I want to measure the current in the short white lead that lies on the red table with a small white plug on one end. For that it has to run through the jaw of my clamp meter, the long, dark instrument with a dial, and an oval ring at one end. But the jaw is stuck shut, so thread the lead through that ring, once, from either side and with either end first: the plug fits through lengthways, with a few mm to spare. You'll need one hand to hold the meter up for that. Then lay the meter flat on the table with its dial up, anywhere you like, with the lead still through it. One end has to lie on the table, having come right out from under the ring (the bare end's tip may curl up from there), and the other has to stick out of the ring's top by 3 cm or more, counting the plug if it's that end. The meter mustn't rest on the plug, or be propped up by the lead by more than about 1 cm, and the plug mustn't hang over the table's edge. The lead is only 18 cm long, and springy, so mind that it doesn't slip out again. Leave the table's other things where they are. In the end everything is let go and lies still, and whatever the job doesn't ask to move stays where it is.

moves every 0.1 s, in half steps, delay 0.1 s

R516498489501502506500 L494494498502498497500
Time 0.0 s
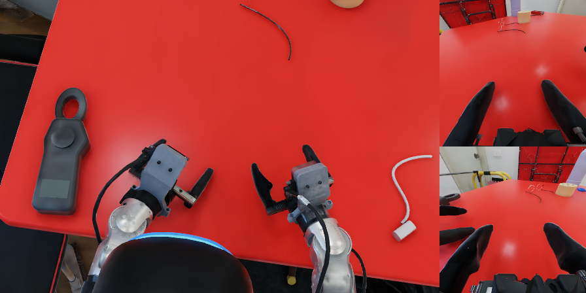C567 R540702333466524591594501534085e552680245 L503711336550533580582510444083e469690255

R531494479503506512500 L486488495502498494500
R562488461504514525500 L474474491505496486500
R583480450507520533500 L466462489507494480500
R596476442506526535460 L451450485508490476500
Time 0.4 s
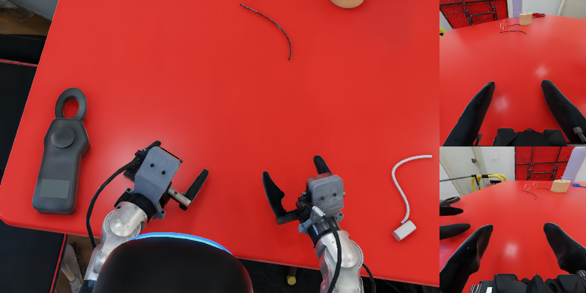C567 R546702328469522592595509530085e552680241 L500710335550531581584508446083e468690253

R602474442505530536460 L440442483509486474500
R599476445501534531472 L430440480506484475500
R597482445497536530491 L426444479502482477500
R587486451492538524500 L424450478496480482500
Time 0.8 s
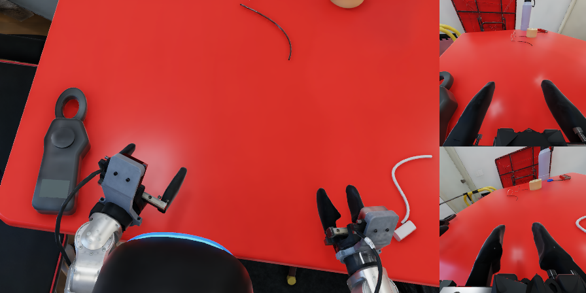C567 R563699317483517597595528512044e553678232 L490702331546521586588498453083e466689246

R584490455488542519500 L421456475492478484500
R571494463485542514500 L425468476486476492500
R561496466481542508500 L428476479482476497500
R550500470478540506500 L436486482479478502500
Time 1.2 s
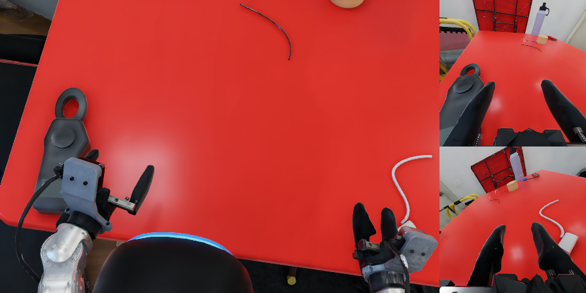C567 R577699310505524597592537486043e552676226 L477695328536523590593490465083e465688241

R545502474476540502500 L442494481476480505500
R537506478474540501500 L449502481475480506500
R531508479471538498500 L453504482476480509500
R526510482471538496500 L459508484476482509500
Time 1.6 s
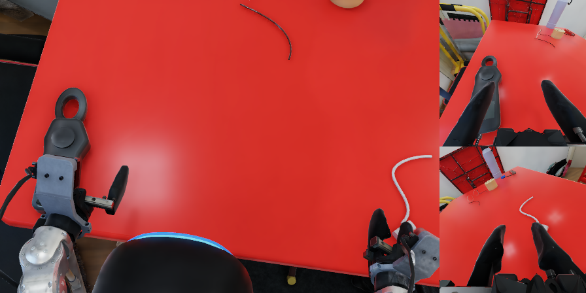C567 R584699306527537589585534460043e550677226 L467694325524536590597490479083e462688242

R521510486469536494500 L461510485474484511500
R517512488469536494500 L462514487474484511500
R512512487468534493500 L465516486472484511500
R510514487466532492500 L471518486474486511500
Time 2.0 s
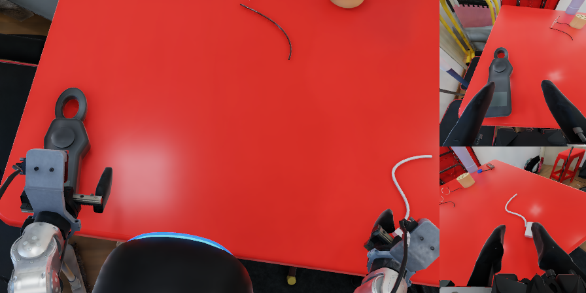C567 R588700305545548575576524439043e549679230 L461694323513548587599494488083e460688246

R507514488466530492500 L471516486477488510500
R506514489472524491500 L477516488481490508500
R504512491476518492500 L479512492487490508500
R504510491484510495500 L485508494491494506500
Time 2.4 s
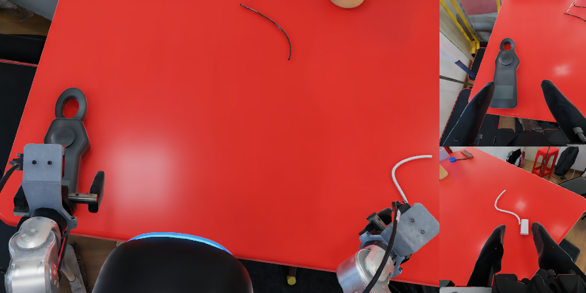C567 R589702305560558556564508423043e547681238 L457697322505560580600498495083e458688252

R500508493491504498500 L490504497495496504500
R500506493 L493500500
R501504496 L496500499
R501504496
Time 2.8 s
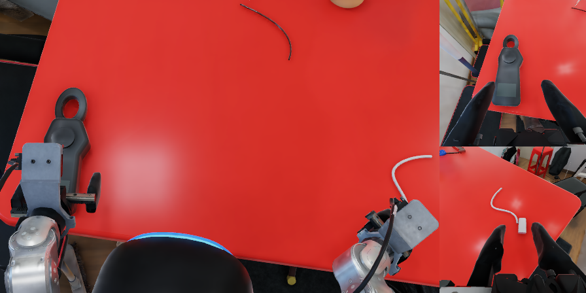C567 R589703304562559551561504421043e547681240 L456698321502562578600500497083e458688253

R501504496
hold
hold
hold
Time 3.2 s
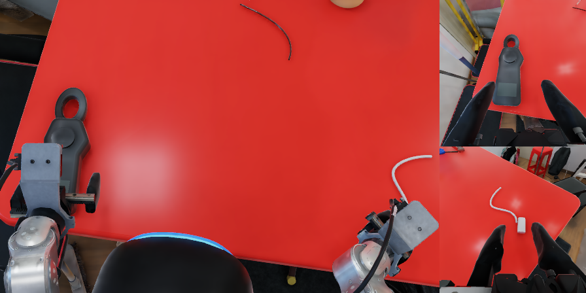C567 R589703303562560551561503421043e547681240 L456698321502562578600500498083e458688253

hold
R507506500496504502500 L489508512496504499500
R514512501492508504500 L481516526492506501500
R524528501488512506500 L475538539488508499500
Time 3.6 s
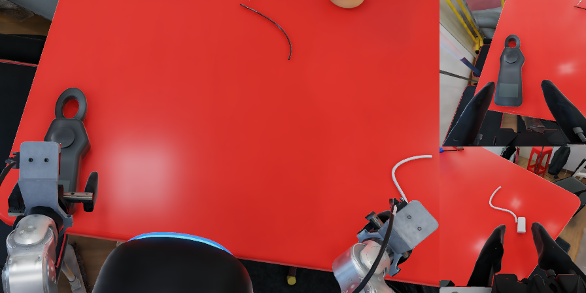C567 R590703304563560549560502420043e547681241 L454698322502563578600501497083e456688254

R529540502487512508500 L477556543487508498500
R523544502491510506500 L487560533491506498500
R519538502496506502500 L496550525
R510526503 L501534516
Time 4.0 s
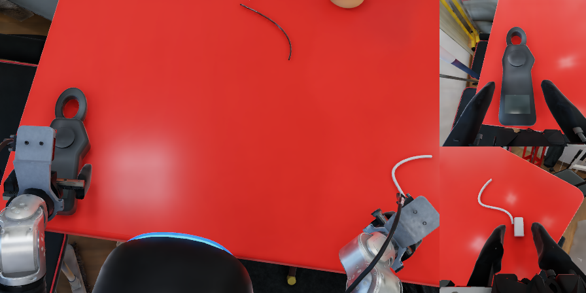C567 R594710304563566541555499417043e548681245 L451706328505568573600500492083e452686257

R505518506 L496524509
R504508505 L495514504
R504502505 L496506502
R502496504 L496504499
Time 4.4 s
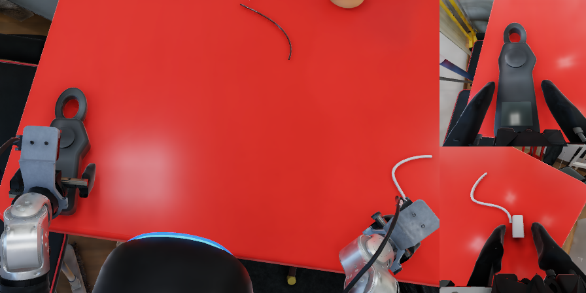C567 R594714304563566540555499416043e548681245 L452710330506568573600500492083e453686257

R501496506 L496502499
R501494506 L496502499
R501496506 L496502499
R500496503
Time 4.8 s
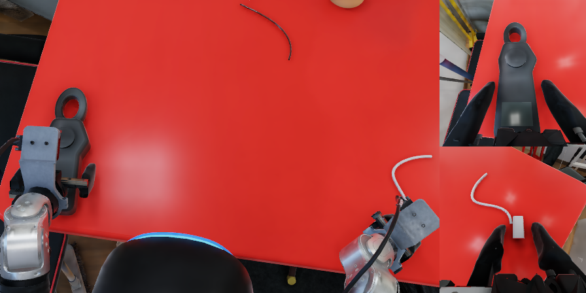C567 R595714304563566541555499416043e549681245 L451710330506568573600500492083e453686257

hold
hold
hold
R500498500500500500460 L500500500500500500460
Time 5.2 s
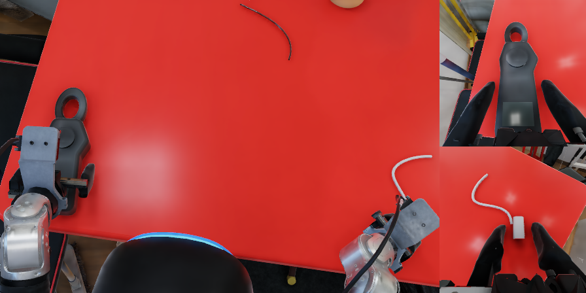C567 R595713304563566541555499417043e549681245 L451710330505568573600500492083e453686257

R500500500500500500460 L500500500500500500460
R500500500500500500473 L500500500500500500460
R500500500500500500482 L500500500500500500460
R500500500500500500482 L500500500500500500460
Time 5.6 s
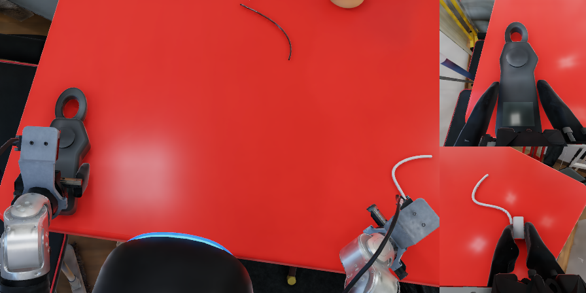C567 R595713304563566541555499417018e549681245 L451710330505568573600500492067e453686257

R500500500500500500482 L500500500500500500460
R498482503501496498490 L507490500502502497490
R492464507501492496490 L513478500504504495490
R483446512504482491490 L529458502506508492490
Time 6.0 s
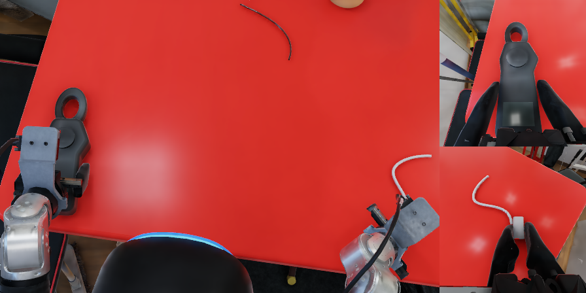C567 R595711305564565542556498417018e549681245 L451710330506568573600500492067e453686257

R476438515507474488490 L541438506513512490490
R474452518509466484490 L554434511512522484490
R470470520509460484490 L558444509507528480490
R473486520509460482490 L558464506501530478490
